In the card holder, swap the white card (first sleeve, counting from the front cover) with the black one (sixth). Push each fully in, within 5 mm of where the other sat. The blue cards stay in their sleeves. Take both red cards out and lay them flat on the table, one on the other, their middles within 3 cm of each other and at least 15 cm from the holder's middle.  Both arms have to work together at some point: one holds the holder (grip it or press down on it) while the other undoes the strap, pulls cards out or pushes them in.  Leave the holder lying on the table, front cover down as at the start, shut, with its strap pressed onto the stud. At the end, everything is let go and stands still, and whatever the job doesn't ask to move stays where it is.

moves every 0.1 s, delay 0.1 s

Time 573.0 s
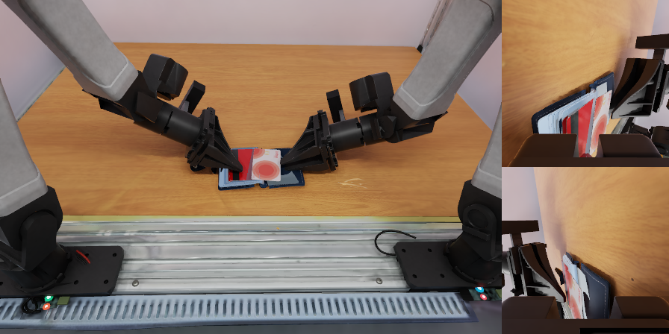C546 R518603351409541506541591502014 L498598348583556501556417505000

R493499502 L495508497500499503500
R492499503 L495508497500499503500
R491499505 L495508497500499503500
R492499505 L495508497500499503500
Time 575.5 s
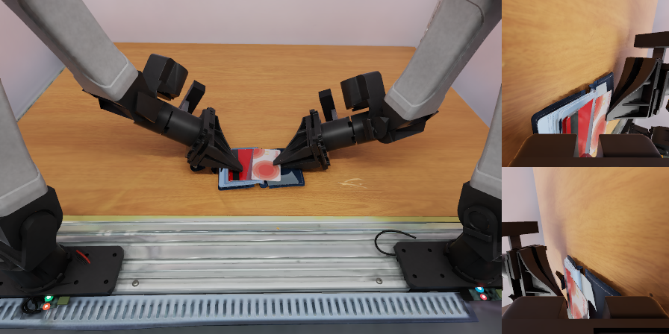C546 R515603352409541506541591502006 L498598349583556501556417505000

L495508497500499503500
L495508497500499503500
L495508497500499503500
R500500500500500500505 L495508497500499503500
L495508497500499503500
L495508497500499503500
L495508497500499503500
L495508497500499503500
L495508497500499503500
L495508497500499503500
L495508497500499503500
L495508497500499503500
L495508497500499503500
L495508497500499503500
L495508497500499503500
L495508497500499503500
L495508497500499503500
L495508497500499503500
R500499500500500501490 L495508497500499503500
L495508497500499503500
R500498500 L495508497500499503500
L495508497500499503500
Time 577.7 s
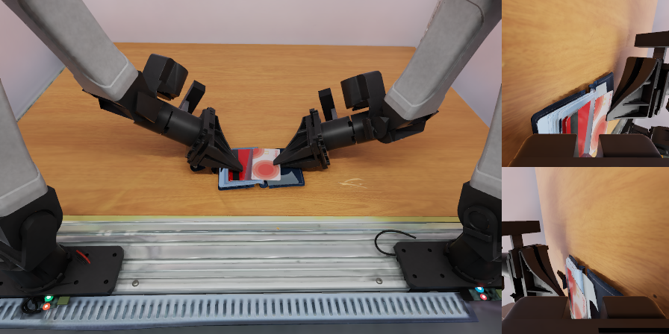C546 R514602352409540505541591503004 L498598349583556501556417505000

R500498499 L495508497500499503500
R500497499499500502497 L495508497500499503500
R501495499 L495508497500499503500
R502494498 L495508497500499504500
R504494498499501502497 L495508497500499504500
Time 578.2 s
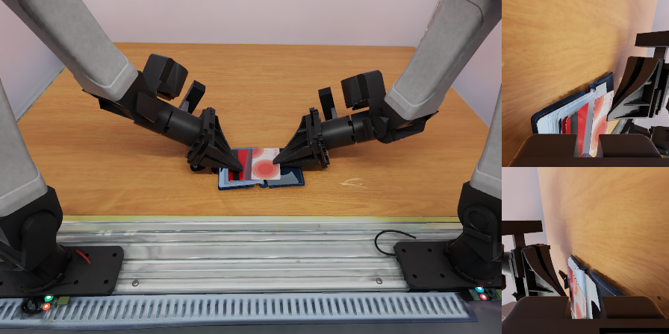C546 R514602352408540505540592503003 L498598349583556501556417505000

R505492498 L495508498500499503500
R507490497499501503497 L494508498500499503500
R509489498499501504497 L495509497500499504500
R511488497499501504498 L495509497500499504500
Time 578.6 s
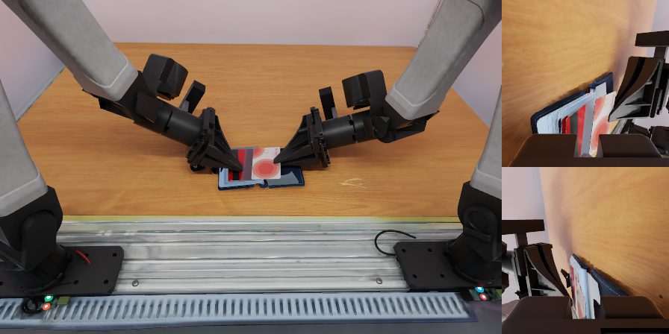C546 R515601352408538504538592503003 L498598349583556501556417505000

R512489498500502504498 L495509497500499504500
R513480501501502503499 L494509498500499504500
R514471504501502503499 L494509498500499504500
R510475505502502503500 L495509497500499503500
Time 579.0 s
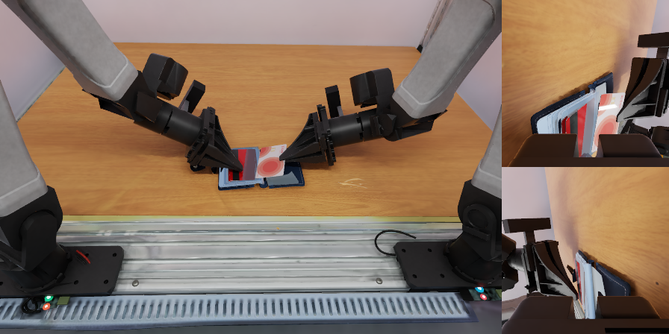C546 R517598351407535504535594500000 L498598349583556501556417505000

R505481503504500503500 L495508497499499503500
R502491500 L495508497499499503500
R501494500 L495508497499499503500
R501493502503500501500 L495508497499499503500
